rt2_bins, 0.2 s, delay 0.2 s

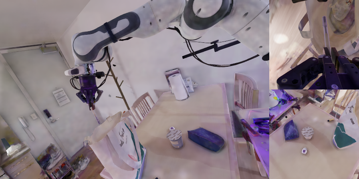R 747 218 485, 24 20 -95, -83 -46 -31, 9. Camera 224 536 613, 57 -79 -23, -79 -47 -39

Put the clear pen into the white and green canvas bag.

0 131 130 128 128 128 128 255
